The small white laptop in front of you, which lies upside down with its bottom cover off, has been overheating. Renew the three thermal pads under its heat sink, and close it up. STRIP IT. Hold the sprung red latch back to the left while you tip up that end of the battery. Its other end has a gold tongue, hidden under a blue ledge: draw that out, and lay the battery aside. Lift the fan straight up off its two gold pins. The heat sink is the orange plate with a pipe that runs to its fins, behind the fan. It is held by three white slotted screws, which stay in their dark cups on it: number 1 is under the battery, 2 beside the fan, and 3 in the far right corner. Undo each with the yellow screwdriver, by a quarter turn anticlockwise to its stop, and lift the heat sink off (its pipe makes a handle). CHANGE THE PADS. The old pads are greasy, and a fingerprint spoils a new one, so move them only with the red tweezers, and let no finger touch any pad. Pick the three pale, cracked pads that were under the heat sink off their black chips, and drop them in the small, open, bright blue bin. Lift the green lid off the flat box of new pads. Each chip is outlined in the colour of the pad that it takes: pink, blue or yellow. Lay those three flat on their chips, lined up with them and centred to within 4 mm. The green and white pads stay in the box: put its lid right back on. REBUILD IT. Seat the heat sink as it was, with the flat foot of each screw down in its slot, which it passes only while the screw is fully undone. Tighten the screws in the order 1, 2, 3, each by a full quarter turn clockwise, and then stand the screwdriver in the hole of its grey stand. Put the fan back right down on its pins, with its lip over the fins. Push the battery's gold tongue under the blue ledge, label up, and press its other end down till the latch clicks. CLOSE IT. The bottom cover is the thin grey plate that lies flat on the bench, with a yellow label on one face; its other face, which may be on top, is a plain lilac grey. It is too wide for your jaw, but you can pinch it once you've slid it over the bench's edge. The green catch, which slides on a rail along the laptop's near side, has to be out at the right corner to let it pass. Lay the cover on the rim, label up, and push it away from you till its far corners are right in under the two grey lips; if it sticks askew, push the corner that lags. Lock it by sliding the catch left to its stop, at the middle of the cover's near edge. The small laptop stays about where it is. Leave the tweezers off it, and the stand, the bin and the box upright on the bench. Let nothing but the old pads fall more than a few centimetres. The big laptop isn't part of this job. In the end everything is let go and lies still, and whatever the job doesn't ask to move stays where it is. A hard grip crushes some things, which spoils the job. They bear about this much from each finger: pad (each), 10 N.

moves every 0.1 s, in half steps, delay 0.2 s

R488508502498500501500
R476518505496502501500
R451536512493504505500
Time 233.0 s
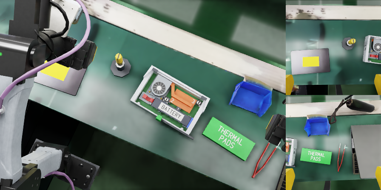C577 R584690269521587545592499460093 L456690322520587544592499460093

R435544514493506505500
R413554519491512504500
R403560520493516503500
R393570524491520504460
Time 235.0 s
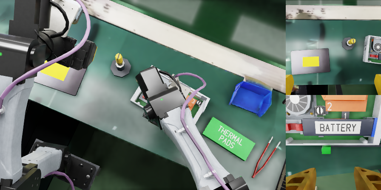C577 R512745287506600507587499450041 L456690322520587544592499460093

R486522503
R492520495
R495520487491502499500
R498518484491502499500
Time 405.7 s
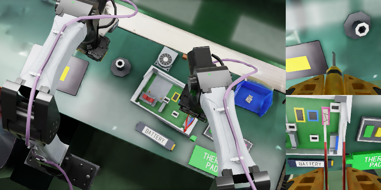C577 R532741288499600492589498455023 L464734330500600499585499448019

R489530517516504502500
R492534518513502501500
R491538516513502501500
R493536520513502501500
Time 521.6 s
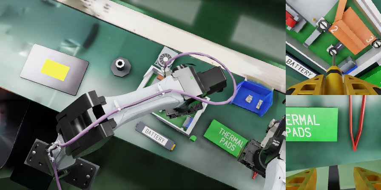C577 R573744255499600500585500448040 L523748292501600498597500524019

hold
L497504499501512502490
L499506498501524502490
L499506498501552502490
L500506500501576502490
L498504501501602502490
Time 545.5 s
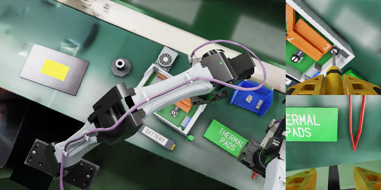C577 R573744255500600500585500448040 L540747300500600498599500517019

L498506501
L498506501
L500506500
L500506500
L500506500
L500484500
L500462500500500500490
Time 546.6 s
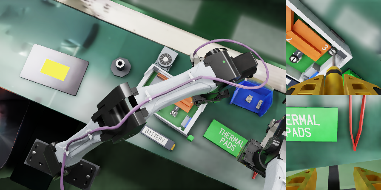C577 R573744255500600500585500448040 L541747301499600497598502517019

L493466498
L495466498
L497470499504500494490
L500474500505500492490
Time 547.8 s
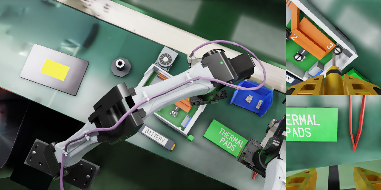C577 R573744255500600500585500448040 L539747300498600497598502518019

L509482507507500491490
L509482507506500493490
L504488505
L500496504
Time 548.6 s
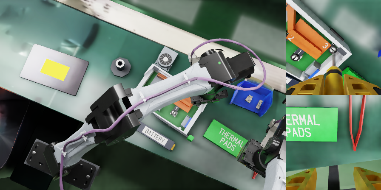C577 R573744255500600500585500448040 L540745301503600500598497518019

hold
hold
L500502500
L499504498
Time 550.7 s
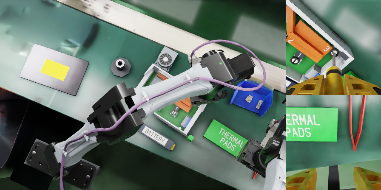C577 R573744255500600500585500448040 L540748301500600499598500518019

hold
L501500497499512498490
L502500499499522498490
L502500499497552499490
L500500500497576499490
L502500499497604499490
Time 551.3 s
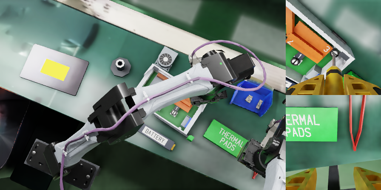C577 R573744255500600500585500448040 L540748301500600499599500513019

L501500497498622501490
L501500497498634501490
L501500497498640501490
L499500498498642501490
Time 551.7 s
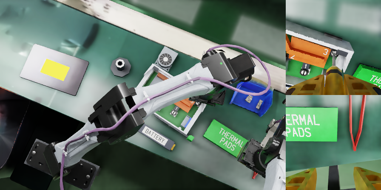C577 R573744255500600500585500448040 L540748301500600499593499462018

L499500498499644503490
L497500499499638503490
L498500501501632502490
L496502501501614502490
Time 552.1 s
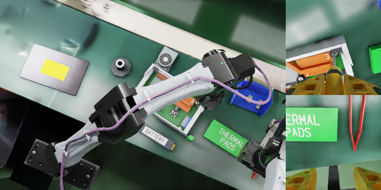C577 R573744255500600500585500448040 L540748301500600499551499414019

L496502501501600502490
L496502501501574502490
L496502500501552502490
L496502500501534502490
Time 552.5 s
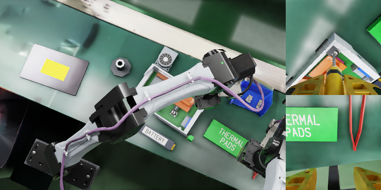C577 R573744255500600500585500448040 L540748301500600499506499400019

L498502501501522502490
L498502501501516502490
L498500501501514502490
L498500501501514502490
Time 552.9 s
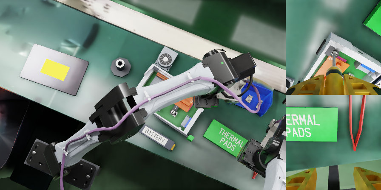C577 R573744255500600500585500448040 L540748301500600499498499400018

L498500501501512502490
L498500501501508502490
L498500501501506502490
hold
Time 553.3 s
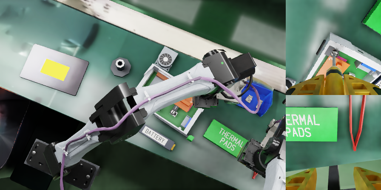C577 R573744255500600500585500448040 L540748301499600499494498400018

hold
L498500501503484501490
L498498501503466501490
L499490503502466499490
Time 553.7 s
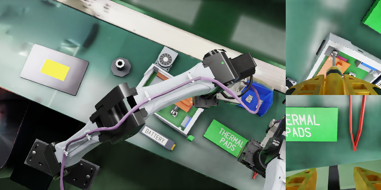C577 R573744255500600500585500448040 L540748301499600498493498400018

L499484503503472497490
L499476503505478496490
L501470504504482494490
L501458504503482497490
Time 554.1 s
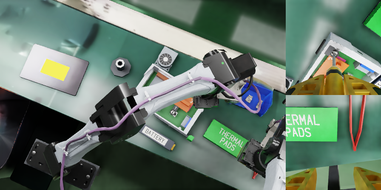C577 R573744255500600500585500448040 L540748301499600498500498400018

L501446504502484499490
L501430504502484499490
L499414503503484497490
L479412512504484494490
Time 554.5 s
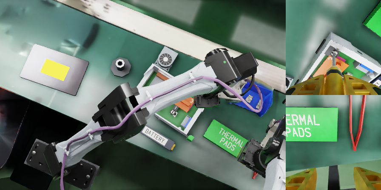C577 R573744255500600500585500448040 L541747301496600497500497400018

L459420520505484492490
L426434537505484492490
L395430551506486489490
L371414571511486485490
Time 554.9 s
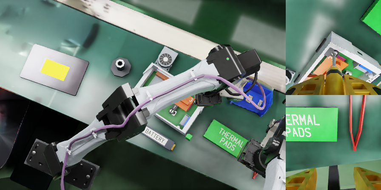C577 R573744255500600500585500448040 L538745302493600495500495400018

L376420580515488477490
L391444574514492480490
L400464569512494482490
L410470562512494482490
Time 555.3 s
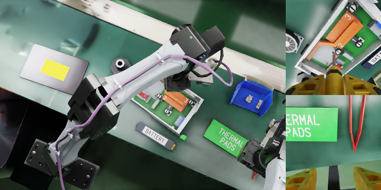C577 R573744255500600500585500448040 L516737311492600496504496400019

L413468557512494482490
L422462554514496482490
L428462551514496482490
L436466544513496484490
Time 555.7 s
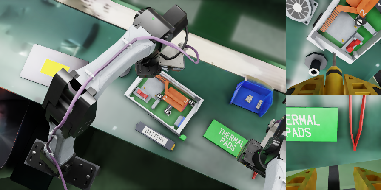C577 R573744255500600500585500448040 L496736322494600496505496400019

L440468540514494486490
L450474532512494487490
L457478527514494486490
L476490520514492486490
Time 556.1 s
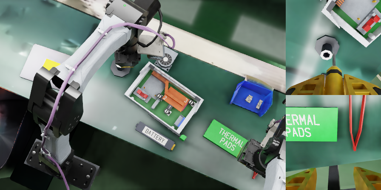C577 R573744255500600500585500448040 L485736328495600496504496400019

L488498513515492488490
L502498512515490488490
L508494510515490488490
L511484511515488488490
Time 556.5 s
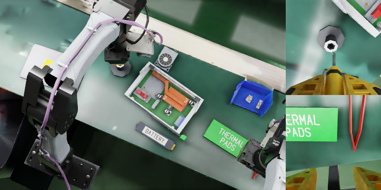C577 R573744255500600500585500448040 L480739329495600496502496400018

L508480510515488488490
L507476508513486489490
L507476506513486489490
L507476506513486489490
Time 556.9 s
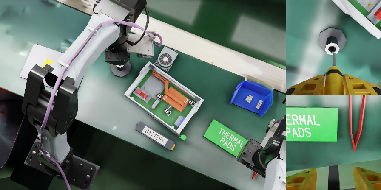C577 R573744255500600500585500448040 L481740330496600497501497400019

L507476506513486489490
L506476504511486489490
L504482505508488493490
L503492503502490495490
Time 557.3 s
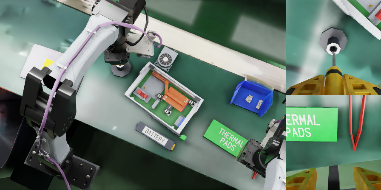C577 R573744255500600500585500448040 L481738331498600501502501400019

L503502501499494498490
L502504499
L503504497
L501504497
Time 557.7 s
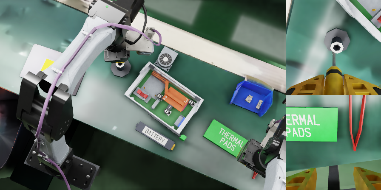C577 R573744255500600500585500448040 L481737331500600503507503400019

L501504497
L502504499
L502502499
hold
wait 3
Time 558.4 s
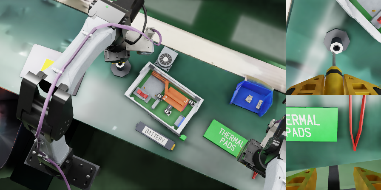C577 R573744255500600500585500448040 L481737331500600503507503400019

hold
R488500509
R477500519
R454502541500504500500
R437502559500508500500
R420502580502512499500
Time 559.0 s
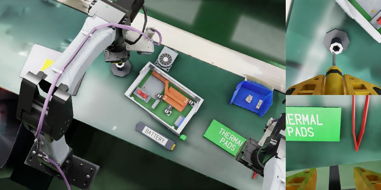C577 R570745257499600500586500450040 L481737331500600503507503400019

R413496596504518499500
R411496603506520498485
R413496602508522499485
R418498594508524499492
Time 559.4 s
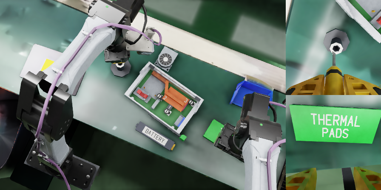C577 R555746269499600497587499451033 L481737331500600503507503400019

R422498588506522500500
R430498580506520500500
R436500574506518500500
R448514559504516500500
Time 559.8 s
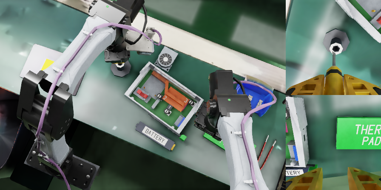C577 R542746282500600498585499447026 L481737331500600502507502400019

R457524549504514500500
R474534533503512501500
R485538527504510500500
R490530523507508502500
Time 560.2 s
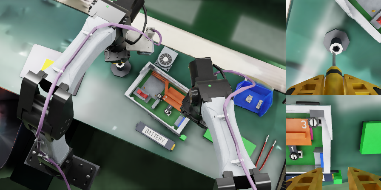C577 R535750288500600497582499443026 L481737331500600503507503400019

R491528516505506502500
R494526507
R494524500
R495520498
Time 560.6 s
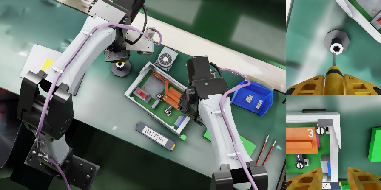C577 R534752291499600501581501441026 L481737331500600503507503400019

R494518496
R494518496
R494518496
R494514496
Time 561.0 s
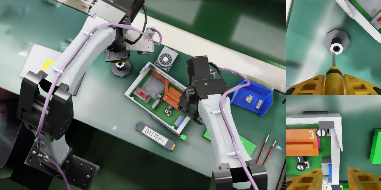C577 R534752292499600501581501441026 L481737331500600503507503400019

R495508498
hold
hold
hold
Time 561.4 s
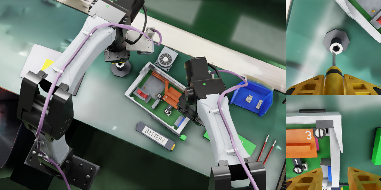C577 R534754291500600500580500440026 L481737331500600503507503400019

hold
R501512497
R500524496
R500528496502500499500
R499528498
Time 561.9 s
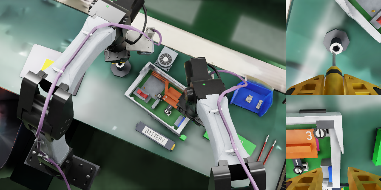C577 R534755291500600500580500440026 L481737331500600503507503400019

R498520505
R499514509
R499512509
R500514504
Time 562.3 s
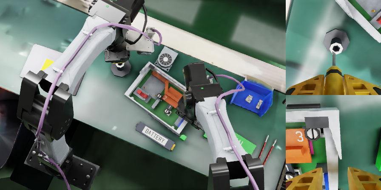C577 R534759290500600500580500440026 L481737331500600503507503400019

R501514504
R501514504
R500508504
R501504504
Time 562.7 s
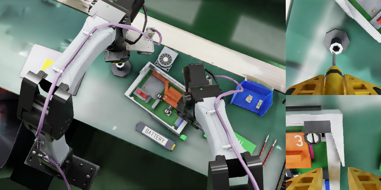C577 R534762290500600501580501440026 L481737331500600503507503400019

hold
hold
hold
hold
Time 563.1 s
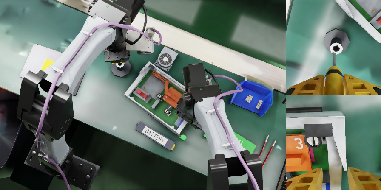C577 R533762290499600501580501440026 L481737331500600503507503400019

R500500500500498500483
R500500500500498500483
R500500500500498500492
hold
hold
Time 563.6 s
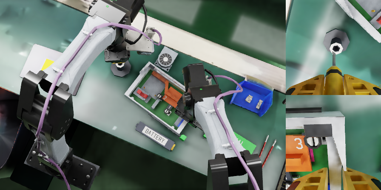C577 R534762290500600501580501440013 L481737331500600503506503400019

hold
R500500500501500502505
hold
R507500502500498500500
R513500501500494500500
R519500499500492500500
R523500500500488500500
R528500500500486500500
R534500500500484500500
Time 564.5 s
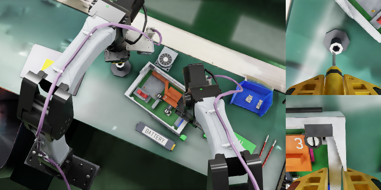C577 R534762290499600501581501441013 L481737331500600503506503400019

R536500499501484497500
R540500499501484497500
R539500500502488495500
R539500500502490493500
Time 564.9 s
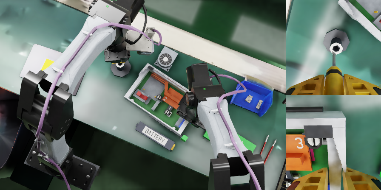C577 R534762290495600500583504445013 L481737331500600503506503400019

R536500499501494491500
R536500499500494489500
R536500499502494489500
R537500501502494489500
